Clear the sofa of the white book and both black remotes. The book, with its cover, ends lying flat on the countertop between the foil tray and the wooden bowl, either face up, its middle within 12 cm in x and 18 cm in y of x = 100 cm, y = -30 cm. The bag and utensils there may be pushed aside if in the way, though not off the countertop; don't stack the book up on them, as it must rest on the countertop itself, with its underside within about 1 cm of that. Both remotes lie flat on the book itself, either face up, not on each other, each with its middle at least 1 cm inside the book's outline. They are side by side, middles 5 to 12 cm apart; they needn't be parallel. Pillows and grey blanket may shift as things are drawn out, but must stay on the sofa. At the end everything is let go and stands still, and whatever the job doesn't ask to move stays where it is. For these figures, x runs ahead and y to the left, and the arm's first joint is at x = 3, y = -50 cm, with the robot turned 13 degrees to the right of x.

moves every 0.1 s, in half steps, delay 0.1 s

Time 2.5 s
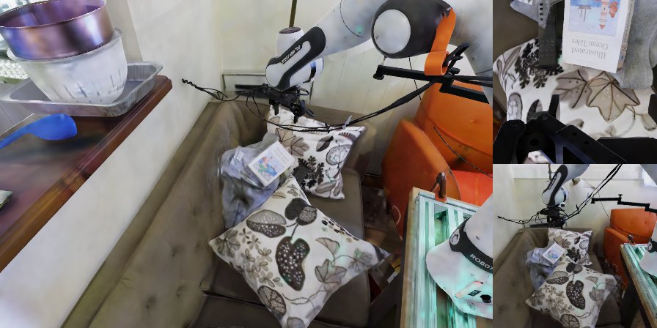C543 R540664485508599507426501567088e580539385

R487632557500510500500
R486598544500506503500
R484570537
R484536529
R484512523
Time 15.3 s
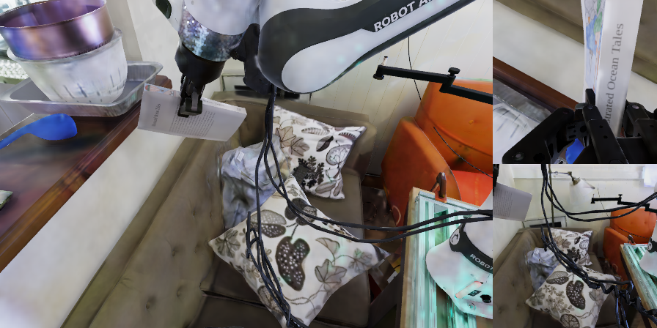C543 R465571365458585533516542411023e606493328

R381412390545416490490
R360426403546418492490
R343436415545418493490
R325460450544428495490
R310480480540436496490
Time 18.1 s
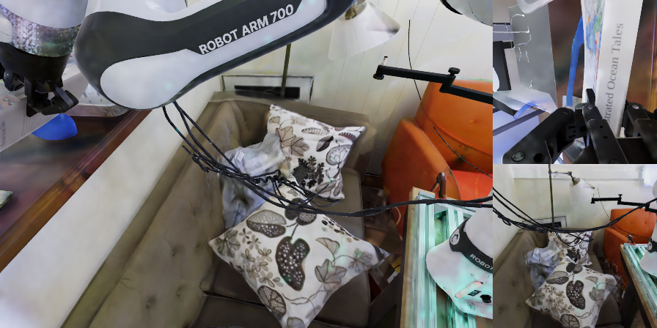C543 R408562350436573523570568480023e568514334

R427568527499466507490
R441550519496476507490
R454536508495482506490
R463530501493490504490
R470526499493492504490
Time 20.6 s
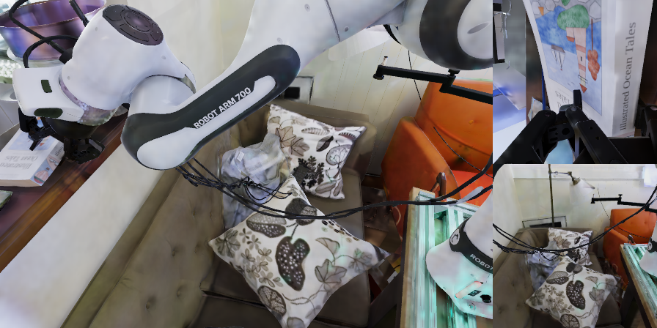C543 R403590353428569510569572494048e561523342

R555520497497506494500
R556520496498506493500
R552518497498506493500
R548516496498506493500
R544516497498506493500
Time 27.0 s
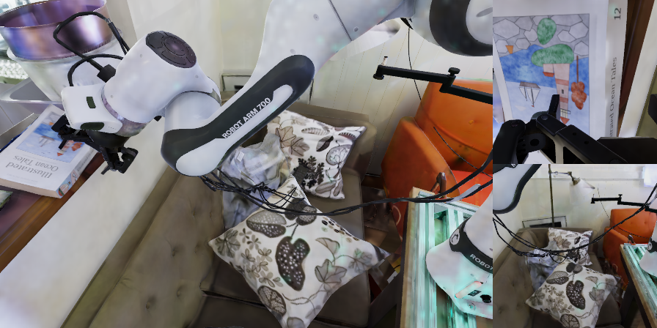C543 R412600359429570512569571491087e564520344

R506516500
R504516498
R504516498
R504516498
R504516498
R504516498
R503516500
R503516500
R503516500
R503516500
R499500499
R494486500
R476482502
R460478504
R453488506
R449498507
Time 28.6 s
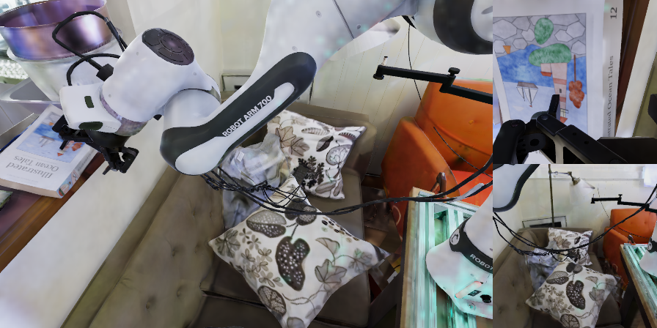C543 R413599359432572513572569491087e564520344

R451500506
R453500506499498504500
R456500505
R458500507
R466504504
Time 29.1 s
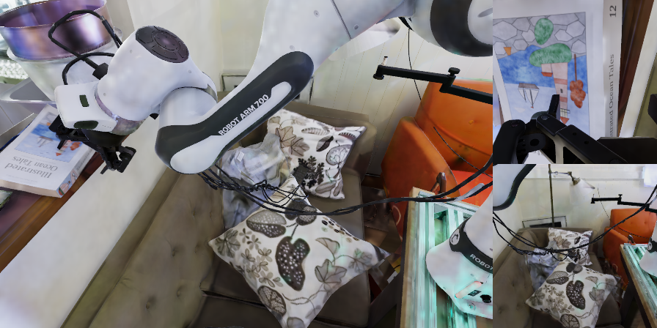C543 R412599359432572513571569491087e564520344

R473506502
R480510501
R487512499
R494516497
R503518494
R503518494
R501518496
R501518496
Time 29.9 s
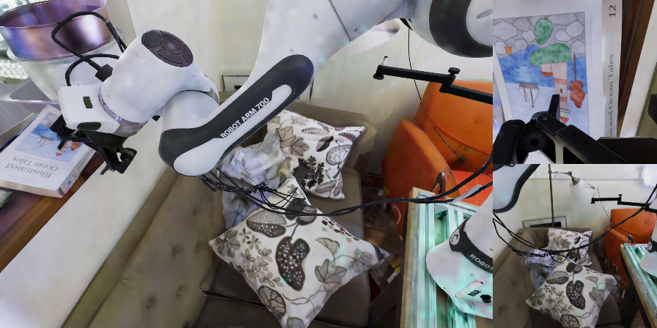C543 R412599359430570512570571491087e564520343

R501516496
R501516496
R501516496
R501516496
R501516496
R501516496
R501516496
R501516496
R501516496
R501516496
R510520493
R518524492
R525526491
R529528489
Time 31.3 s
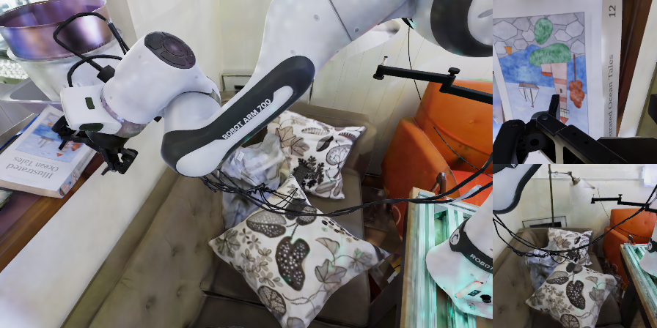C543 R413600359429570512569572491088e564520343

R534530488
R534530488
R525518491
R521518492
R515518493
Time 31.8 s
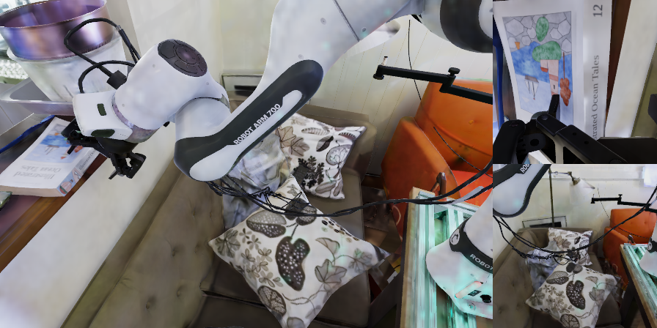C543 R416602358429570512569572491087e565518342

R513518493
R510518493
R508518494
R508518494
R508516494
R508516494
R508516494
R508516494
R508516494
R507516496
R507516496
R504504496
R501492499
R499480499
R497466500
R510450498
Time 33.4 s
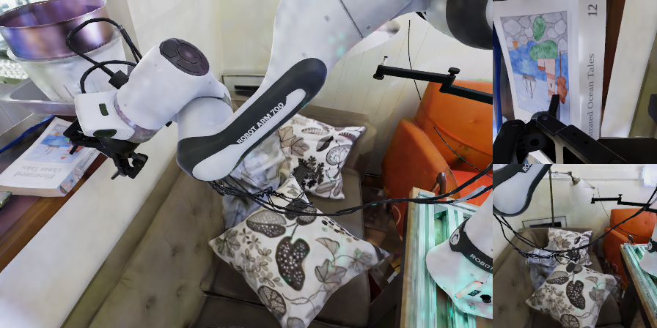C543 R417602358431571513570570490087e567516342

R523432497
R554404493
R582382489
R616386502501498501476
R639400516503500497476
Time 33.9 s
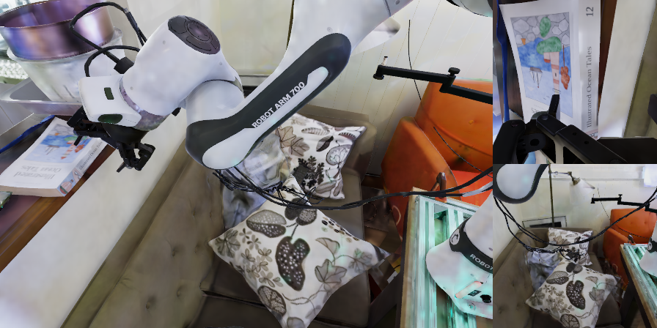C543 R429590357431572512571570488079e578508341

R650450548504504493479
R651494574505506489489
R643532594504508487500
R629550603504508487500
R616554604504508490500
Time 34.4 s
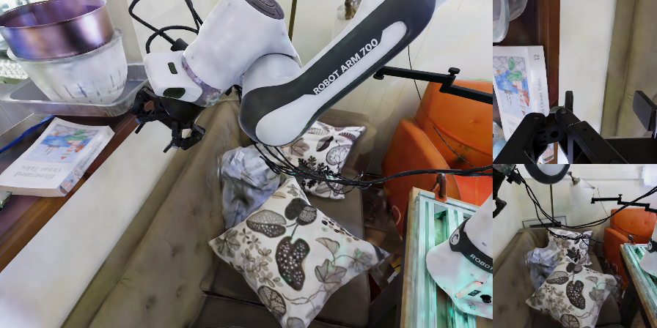C543 R455595370440578516577562484063e593498339

R603550603504506493500
R598548603505506494500
R595544603505506494500
R592544606505506494500
R589544609505508494500
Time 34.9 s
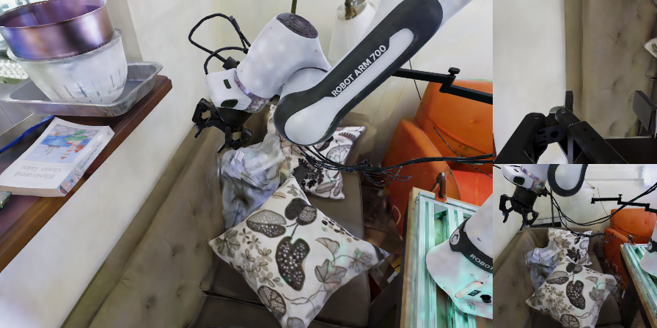C543 R480613390451584521582553477063e598497342

R587544612507508496500
R584546615507508496500
R581550618508506494500
R578556621508504494500
R577560625508504494500
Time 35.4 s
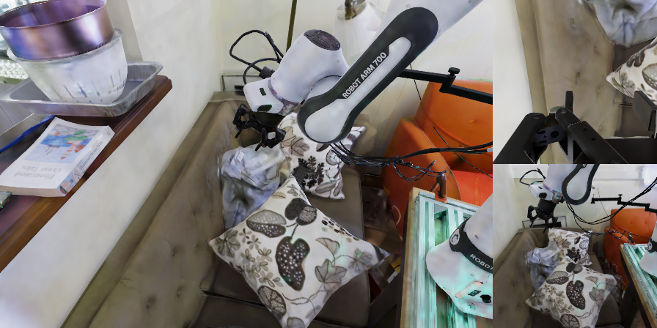C543 R507628410463589526584544469063e600498348

R574564628507504493500
R574566631507504493500
R574568634508504491500
R572568637510504493500
R569570642510504493500
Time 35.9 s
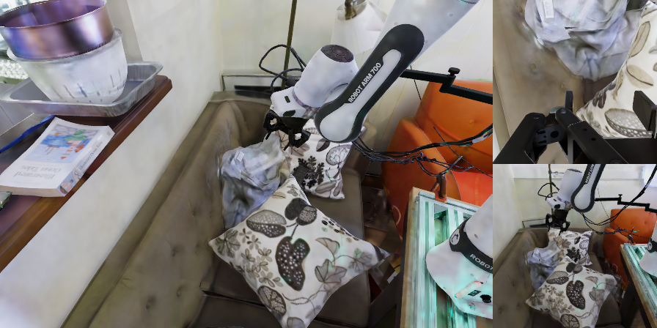C543 R528642427473592528585537462063e599502357

R565574647508502491500
R564580651510502490500
R564590651510502490500
R562600650510502490500
R555618637508502488500
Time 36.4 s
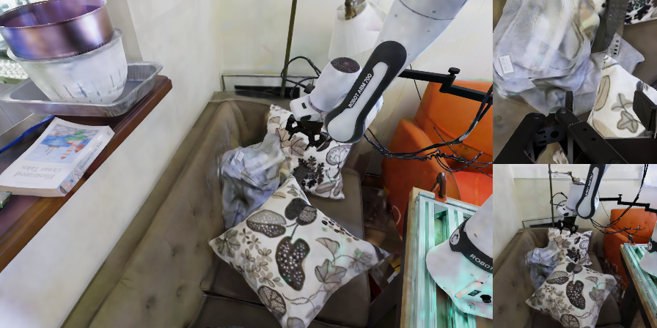C543 R550658445485594529585528454063e595512370

R547632630507502490500
R528650610507500490500
R513662594505498491500
R495654578504496493500
R484642570504496496500
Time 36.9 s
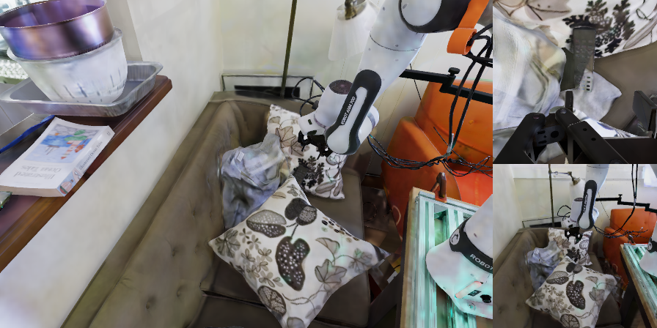C543 R566687455497596527584517449063e589530384

R471610563507496498500
R465582560507496501500
R461548556509496503500
R459524552509496505500
R459508549509498505500
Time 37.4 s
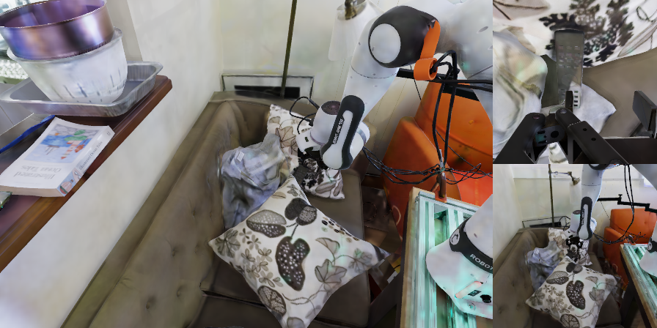C543 R567700457500597526585514449063e585543390

R460502545509498505500
R462500541509498505500
R461502538509498505500
R464502535506498505500
R473502529504498504500
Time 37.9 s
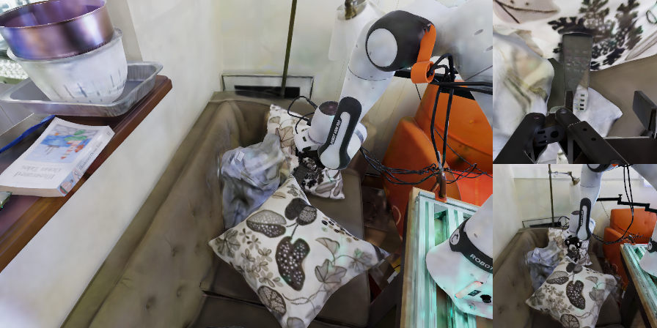C543 R564700460499596528585516450063e584545390

R484502520
R492500512
hold
hold
R501496496
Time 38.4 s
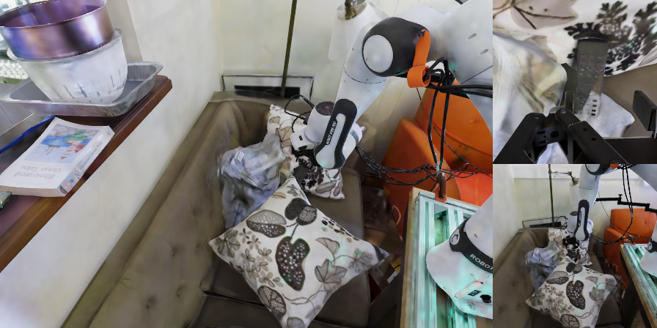C543 R561700464497595530585518451063e583547391

R504496496
R506496497
R506496497
R503496497
R501496496
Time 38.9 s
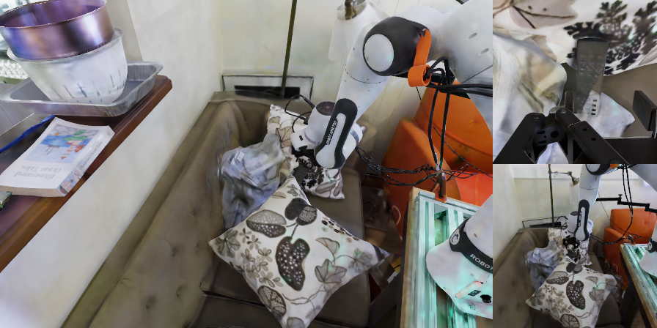C543 R562700464497596529585518451063e584547391

R498494496
R498494496
R501494496
R503494497
R503496497
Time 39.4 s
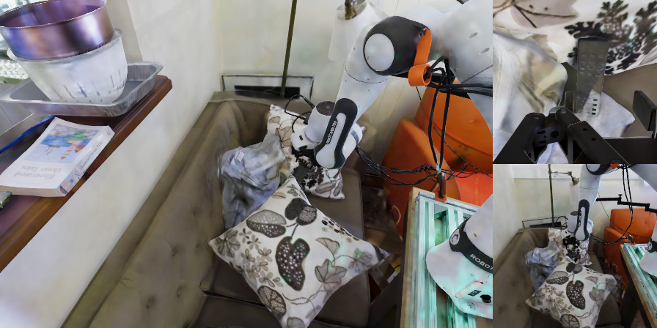C543 R562700464497596529585518451063e584547391

R504498496
R504498496
R504498496
hold
hold
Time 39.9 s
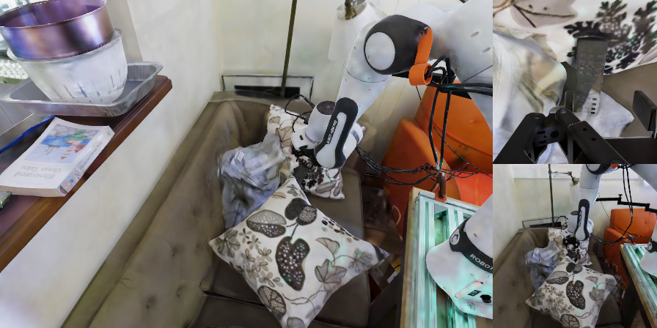C543 R562700463497596529585518451063e584546391

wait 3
R500520506
R500538511
R499576524501498501500
R497614535
R493632545
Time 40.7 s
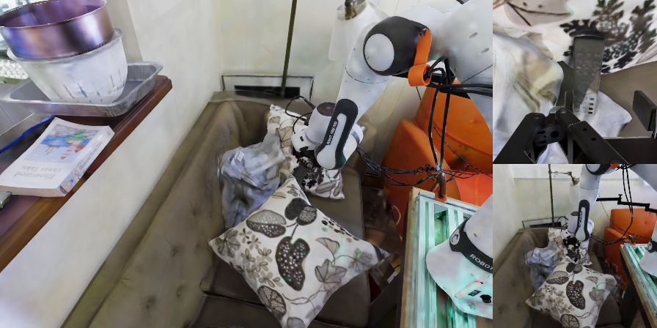C543 R563704463498596528585517451063e584550392

R487640551504498504500
R484622549506498505500
R481604546506498505500
R480584542506498505500
R478570537504498504500
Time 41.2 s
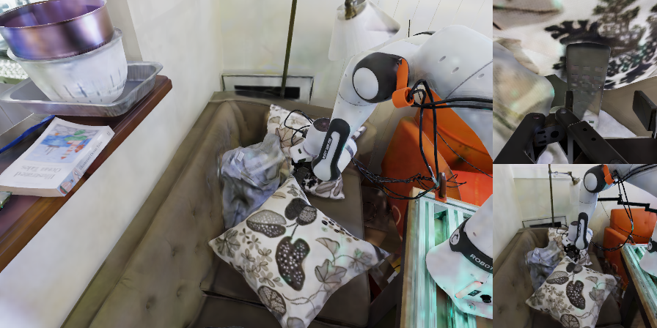C543 R564721468498596529586517451063e585566396

R480552530504498504500
R484538523
R486530517
R489524514
R490522510
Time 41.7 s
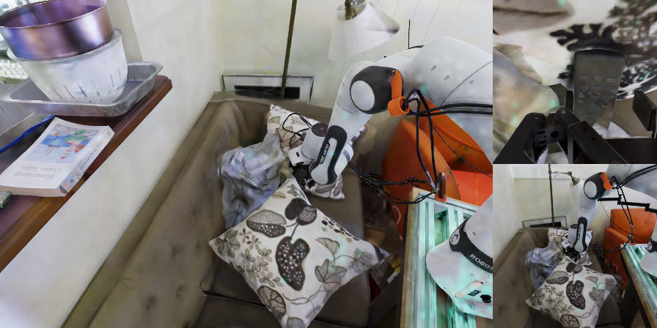C543 R562725470496595530586518452063e586573397

R492522509
R493520507
R495516506
R497510506
R497502503
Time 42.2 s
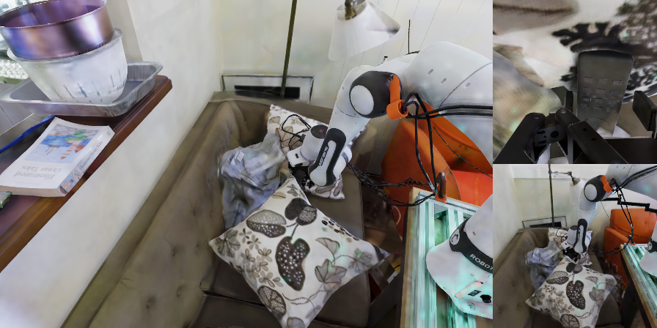C543 R561728471495595530586519452063e586575397

hold
R497494500
R499494499
R499494499
R499494499
R499494499
R499494499
R499494499
R499494499
R503496497500502500500
R507500493
R510502487497514500500
R511504483496524499500
R511504483496524499500
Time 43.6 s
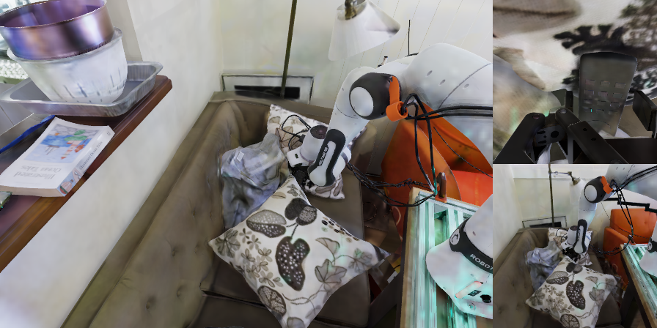C543 R561728472496595530584520450063e586576397

R509502484496520499500
R510500487499514499460
R512500490499510499460
R512500490500510497460
R514500491500508497460
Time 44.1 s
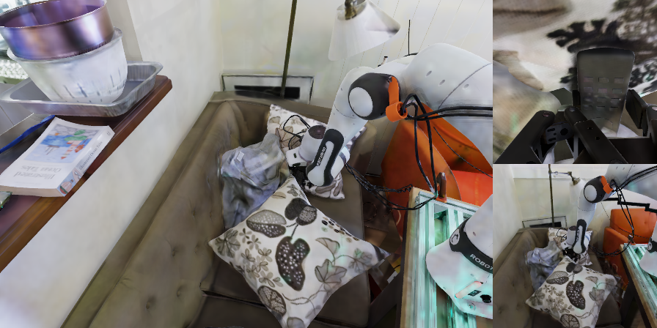C543 R561728471497596530581519445046e585576396

R512500490500506497460
R511500491500504497460
R510500493499502499460
R508500494
R507502496
